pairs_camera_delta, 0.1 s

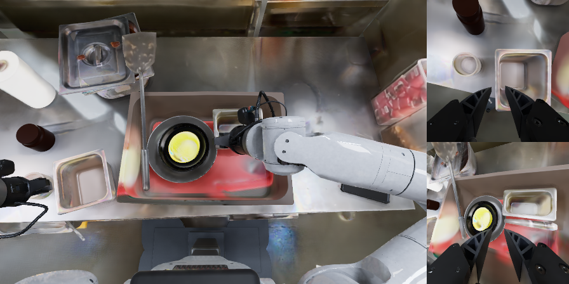R 38 -2 675, -37 -5 93, 93 -5 37, 26. L -484 134 678, 0 13 99, 96 -29 4, 37. Camera 857, 2 -32 -95

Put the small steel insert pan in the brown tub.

R: position x=+64 y=+8 z=-11 rotation rx=+0.0 ry=-0.1 rz=+0.8 grip=+1 | L: position x=+0 y=+0 z=+0 rotation rx=+0.0 ry=+0.0 rz=-0.1 grip=+1
